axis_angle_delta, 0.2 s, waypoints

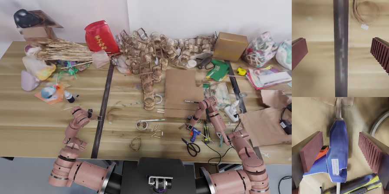R 431 -275 31, 0 0 -100, 83 -55 0, 50. L 395 451 155, 30 2 -96, 2 -100 -1, 81. Camera -119 39 1267, 55 4 -84, 5 -100 -1

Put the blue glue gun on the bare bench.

right position: 0.1 0.0 -0.9; rotation: 0.54 -0.32 0.78 0.3; gripper: 5.0
